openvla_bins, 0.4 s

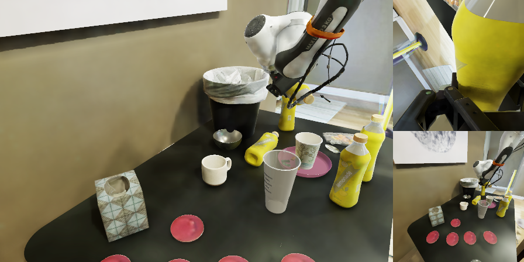R 354 -155 931, 57 38 73, -73 64 24, 61. Camera 564, -5 -89 -46

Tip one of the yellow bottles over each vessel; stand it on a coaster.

138 130 130 182 124 130 62
